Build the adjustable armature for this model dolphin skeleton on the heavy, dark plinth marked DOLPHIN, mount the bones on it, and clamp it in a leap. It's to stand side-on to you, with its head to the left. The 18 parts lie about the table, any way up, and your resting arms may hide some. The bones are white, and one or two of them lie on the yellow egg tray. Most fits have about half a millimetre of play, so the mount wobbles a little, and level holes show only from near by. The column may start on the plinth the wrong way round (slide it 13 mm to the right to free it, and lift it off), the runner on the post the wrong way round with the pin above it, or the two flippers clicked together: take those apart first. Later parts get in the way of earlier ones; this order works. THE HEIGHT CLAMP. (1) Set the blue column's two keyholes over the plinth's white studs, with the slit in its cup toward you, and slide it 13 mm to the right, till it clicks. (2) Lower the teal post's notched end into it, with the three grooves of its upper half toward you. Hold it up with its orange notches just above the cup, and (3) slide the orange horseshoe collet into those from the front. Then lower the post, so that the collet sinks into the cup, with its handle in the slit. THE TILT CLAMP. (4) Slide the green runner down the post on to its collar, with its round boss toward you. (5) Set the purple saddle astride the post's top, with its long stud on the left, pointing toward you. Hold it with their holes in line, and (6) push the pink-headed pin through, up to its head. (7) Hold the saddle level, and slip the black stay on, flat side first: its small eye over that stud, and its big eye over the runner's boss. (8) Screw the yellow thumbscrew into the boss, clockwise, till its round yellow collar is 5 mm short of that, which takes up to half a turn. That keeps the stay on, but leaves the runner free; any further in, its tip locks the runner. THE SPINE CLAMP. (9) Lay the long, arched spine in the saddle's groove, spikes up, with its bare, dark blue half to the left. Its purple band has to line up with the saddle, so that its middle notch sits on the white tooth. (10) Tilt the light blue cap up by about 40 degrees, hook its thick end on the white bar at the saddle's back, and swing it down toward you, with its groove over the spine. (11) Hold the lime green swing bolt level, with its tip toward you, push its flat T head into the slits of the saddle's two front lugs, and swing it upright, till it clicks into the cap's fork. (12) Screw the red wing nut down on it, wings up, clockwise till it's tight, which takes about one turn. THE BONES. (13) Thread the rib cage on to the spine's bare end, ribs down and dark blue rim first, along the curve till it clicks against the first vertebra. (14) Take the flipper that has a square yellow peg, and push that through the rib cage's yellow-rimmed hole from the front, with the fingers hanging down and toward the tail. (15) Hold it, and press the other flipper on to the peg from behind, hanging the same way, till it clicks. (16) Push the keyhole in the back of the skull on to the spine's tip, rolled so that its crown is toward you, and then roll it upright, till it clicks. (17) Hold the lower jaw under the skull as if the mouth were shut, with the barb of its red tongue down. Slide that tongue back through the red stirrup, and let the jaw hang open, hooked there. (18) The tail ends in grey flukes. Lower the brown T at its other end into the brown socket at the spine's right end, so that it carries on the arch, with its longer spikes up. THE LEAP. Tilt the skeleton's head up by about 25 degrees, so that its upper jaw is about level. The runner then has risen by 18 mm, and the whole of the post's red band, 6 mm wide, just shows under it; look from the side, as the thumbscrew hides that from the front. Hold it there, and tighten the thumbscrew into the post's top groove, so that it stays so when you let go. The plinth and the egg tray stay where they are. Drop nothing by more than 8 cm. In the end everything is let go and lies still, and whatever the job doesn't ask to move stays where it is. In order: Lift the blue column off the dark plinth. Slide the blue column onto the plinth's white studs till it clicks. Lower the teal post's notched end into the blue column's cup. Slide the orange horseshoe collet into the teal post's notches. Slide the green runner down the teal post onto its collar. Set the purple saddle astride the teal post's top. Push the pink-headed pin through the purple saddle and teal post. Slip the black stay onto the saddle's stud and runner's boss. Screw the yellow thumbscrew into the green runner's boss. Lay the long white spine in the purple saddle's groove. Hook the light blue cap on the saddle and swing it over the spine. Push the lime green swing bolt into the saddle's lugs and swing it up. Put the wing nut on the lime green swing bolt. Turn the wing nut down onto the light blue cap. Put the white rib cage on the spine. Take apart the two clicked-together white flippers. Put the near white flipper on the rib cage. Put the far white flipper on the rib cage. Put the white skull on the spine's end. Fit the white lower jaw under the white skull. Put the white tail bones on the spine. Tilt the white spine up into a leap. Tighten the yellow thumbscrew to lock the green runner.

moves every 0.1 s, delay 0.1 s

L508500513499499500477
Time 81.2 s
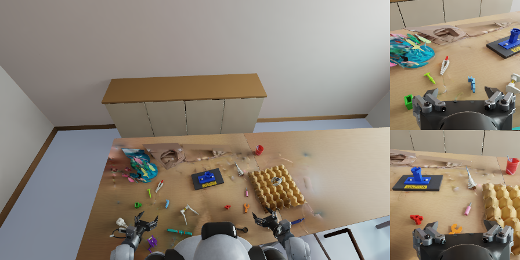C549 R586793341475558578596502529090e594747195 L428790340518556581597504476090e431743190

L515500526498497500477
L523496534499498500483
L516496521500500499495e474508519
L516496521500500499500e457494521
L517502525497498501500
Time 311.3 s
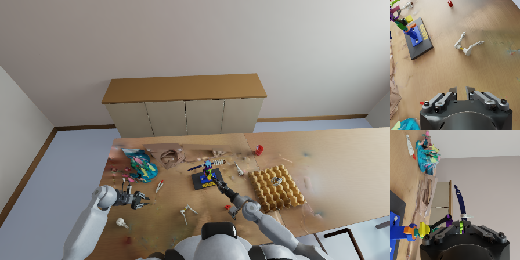C549 R520775389431499572503400502007e633757268 L432772350550583523486535407018e376708242

hold
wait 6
R500499501
R499499503
R499499505
R498501505
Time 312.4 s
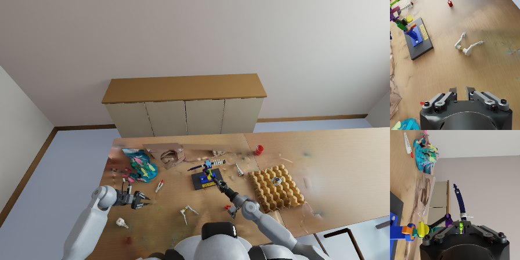C549 R520775391431497572504400500007e632759268 L432772350550583523486535407018e376708242

R499501503
R499501504
R499500505
R499500505
R500500502
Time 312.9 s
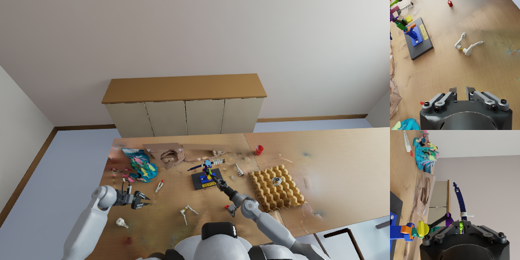C549 R519775393431498572504400501007e631760270 L432772350550583523486535407018e376708242

hold
hold
hold
R500499501499499499493
R500498502497498498493
R500498502
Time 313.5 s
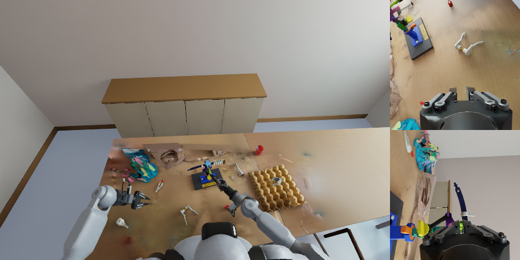C549 R519775393430499572503400502007e631760270 L432772350550583523486535407018e376708242

R500498501
hold
hold
R500497500492500498493
R500493500484501495493
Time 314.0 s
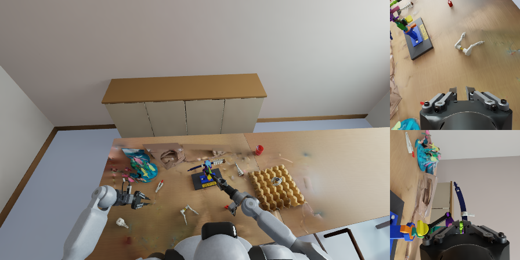C549 R519775393430503571502400506007e632758272 L432772350550583523486535407018e376708242

R500490501482501494493
R499489501482500495493
R499490502482500495493
R499490503482500495493
R499490504482501495493
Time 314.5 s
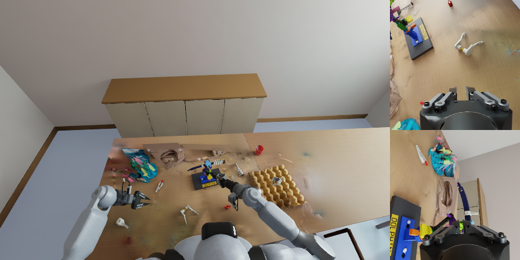C549 R519772393432535564493410542007e632754283 L432772350550583523486535407018e376708242

R499490505483501495493
R498490506483500495493
R498490508482500495493
R498490509482501495493e479495545
R498491510482501495493e479490544
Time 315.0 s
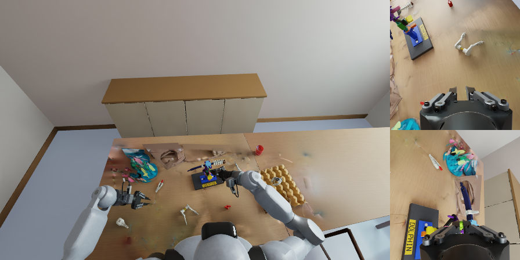C549 R519768393437559550486428568007e627751300 L432772350550583523486535407018e376708242

R497492509482501496493
R498492510482501495493
R498493510481501495493e486467542
R498493511481501495493e487461540
R499495512482501495493
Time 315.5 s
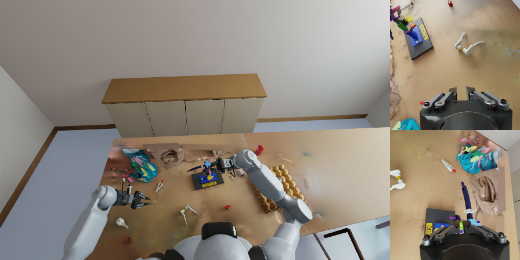C549 R518765395443578526482457588007e618741321 L432772350550583523486535407018e376708242

R498496512482501495493
R498496511483502495493e490448529
R500497510486502495493e493447523
R500497509488501496493
R500498509489501497493
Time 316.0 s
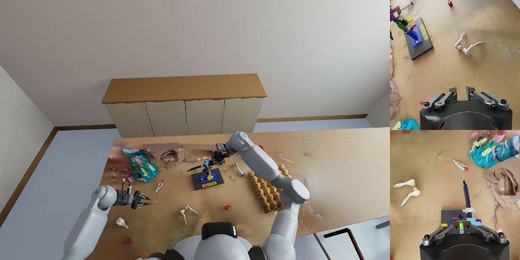C549 R517763397450586502480486597007e612720336 L432772350550583523486535407018e376708242

R500498508489501497493
R500498508489501496493e482451514
R501498507492500497493e484461510
R502498505497500498493
R502499502
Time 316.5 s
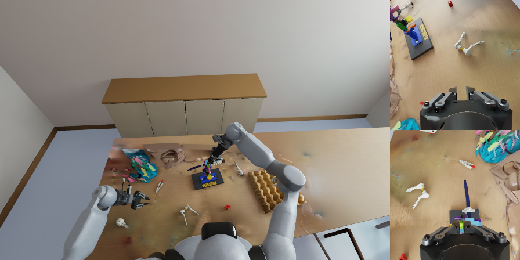C549 R517762400454588487480504598007e605702343 L432772350550583523486535407018e376708242

hold
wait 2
R500499500500500500514
R499499500500500500510
R500499500500501500508
hold
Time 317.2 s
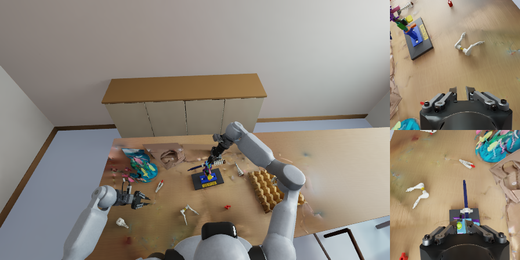C549 R517762400454588487481504598016e604701343 L432772350550583523486535407018e376708242

hold
hold
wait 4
R505490502 L512503500503507501525
R510480504 L523506501506515503525
R516476505 L531509500506519503517
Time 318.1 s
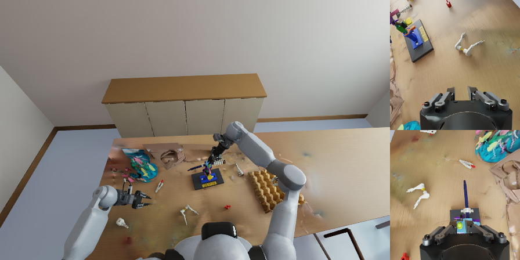C549 R519758400453587487481504598016e606698341 L436773350551583523476539411038e375707244

R519478503 L531510500506518503505
R525492493501500500500 L527509499505516503500
R529502485502501501500 L525508498504514502500
R529509480e534492477 L521507499504512502500
R526509477501500502500e531489476 L520507498504512502500
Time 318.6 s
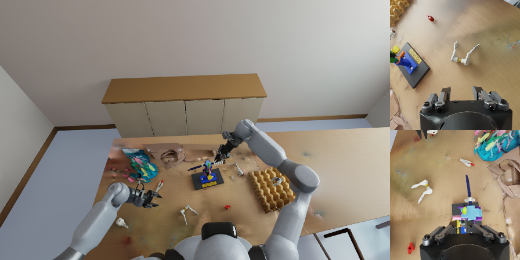C549 R529754397452587489483502598016e614691336 L448776351552583518454545424043e374704252

R529508478 L521506499504513502500
R531509477501501501500 L521507499504513502500
R516505486 L513505498502507502500
R517506486501500501500 L513505497502507502500
R522508482502500501500e521497476 L517505499503511502500
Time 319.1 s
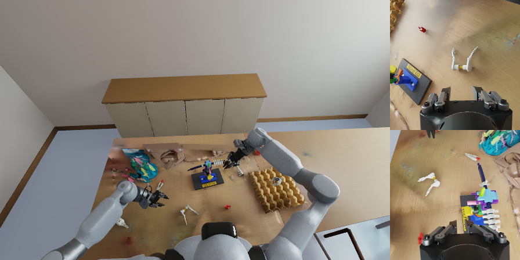C549 R542758387449586492484500599016e629690323 L457778351552584514439548438043e374701260

R531510479501501501500e526498469 L521506499504513502500
R517505485 L513505499502507501500
R517505486501500501500 L514505497502507501500
R523506482502500502500 L517506499503511502500
R530509479501501502500 L521506498504513502500
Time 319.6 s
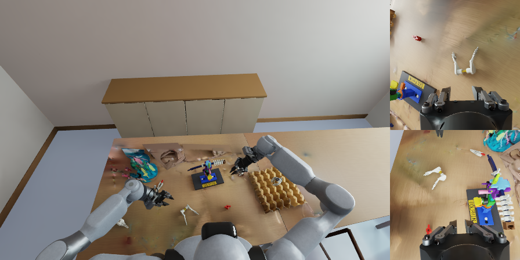C549 R552761380447585494485497599016e637690313 L464780351552585511429550451043e374698267

R516506486 L513504498502507501500e501503512
R516507485501500501500 L513505497502507501500e501505512
R523508481502500501500e514501471 L517505500504511502500
R530510478501502502500e516503465 L521506499504513502500
R517505486 L514503499502508501500
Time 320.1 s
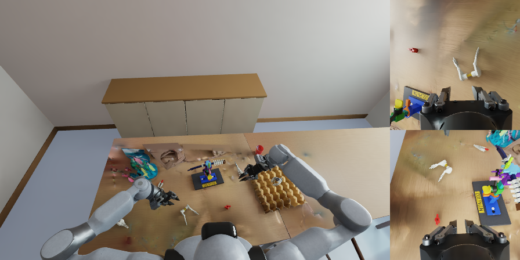C549 R564765371445584497487494599016e645693299 L471782350551586508420550468043e375698276

R517505487 L513504498502507501500
R522506483502500501500 L517505500503510502500
R530509479 L521506499504513502500
R517505486 L513503499503508501500
R516505486501501502500 L512504499502507501500
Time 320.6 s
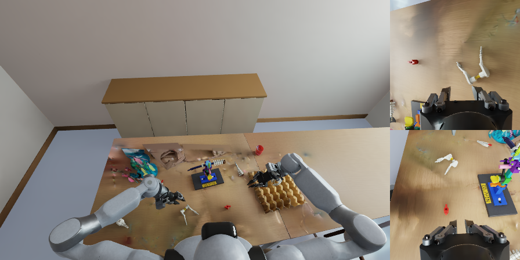C549 R576768364444583500489492599016e650696285 L479784350549587504414549484043e377696285

R523507482 L517505500503510502500
R530510479501501502500 L521505500504512502500
R516506486 L512503500503507501500e504504513
R518506486500501501500 L512504500502508501500
R523507481501501501500 L516505500503511501500
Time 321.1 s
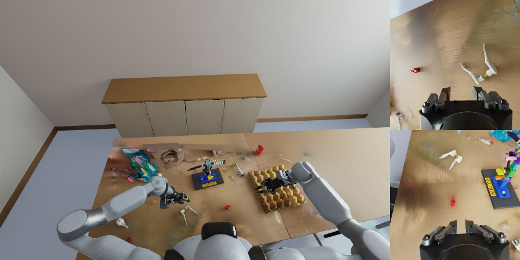C549 R586771356441581503490490599016e652700272 L486786350547588502412547500043e380696293

R530509478501502502500 L521506501504512502500
R516506486 L512504500503507501500
R506503495 L517505499504510501500
L524507500505515503500
L531508499506518503500
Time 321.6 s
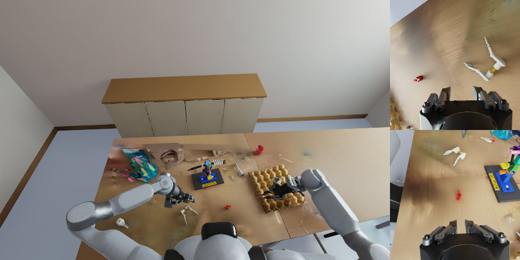C549 R593774350440580505492488599016e652703263 L494789350544590500412543521043e385697303

L530508502507518503500
L530509500506518503500
L530508501506518503500
L529508501506518503500e529491532
L530508501506518503500e532487532
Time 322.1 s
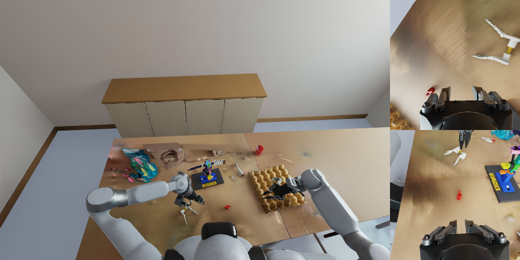C549 R594774350440580504492488599016e652703263 L510794350539592497424534556043e398697321

L527509502507518504500
L527509502507518504500
L529509501506518503500e535490526
L530508501506518503500e538485525
L527509503507518504500
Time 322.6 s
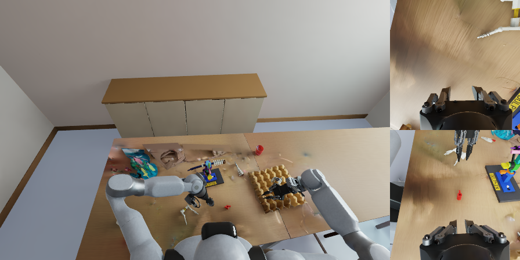C549 R594774350440580504492488599016e652703263 L522797350533594497443522579043e413693333

L527509502507518503500
L528509501506517503500e541487518
L529509501506517504500e545481517
L527508505508518504500
L524507504506516503500
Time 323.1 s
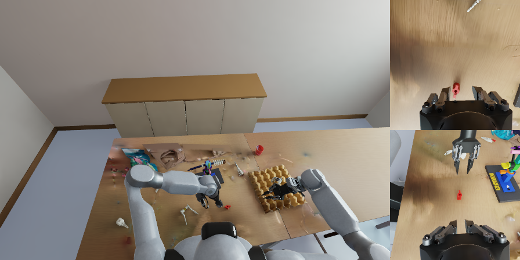C549 R594774350440580504492489599016e652703263 L537802352527596501474507596043e435687343

L516506501504510502500e532482505
L510509501502505501500e529479503
L504511502502504502500
L504512502501503501500
L506509500e517493501
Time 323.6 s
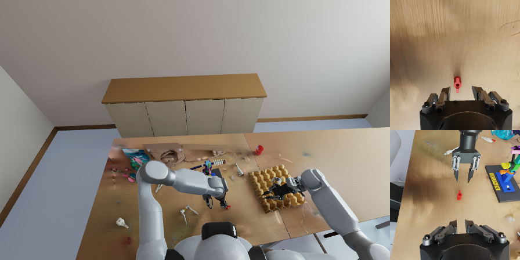C549 R594774350440580504492489599016e652703263 L542806352525597502485502599043e447682345

L504508500500501500500e518490500
L502506502502502501500
L502506501
L503506499500502501500
L503507499
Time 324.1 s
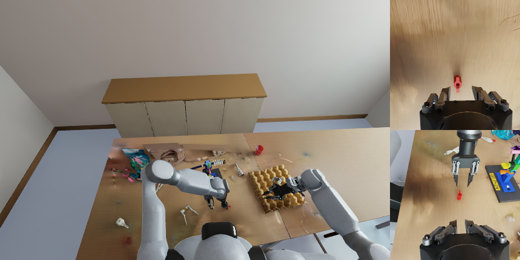C549 R594774350440580504492489599016e652703263 L544809353524597502487501599043e452680345

L503506499
L501504499e506497500
L500502499e505496499
hold
hold
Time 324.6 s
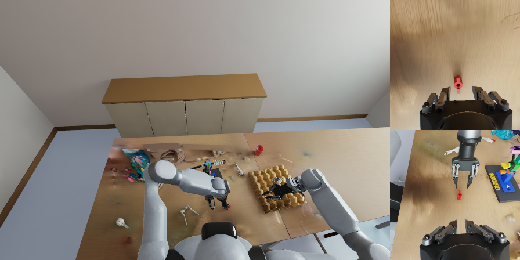C549 R594774350440580504492488599016e652703263 L545811353524597502488501599043e455681346

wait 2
L504508498
L506515497
L504514496499501500500
L503511499
L503511501
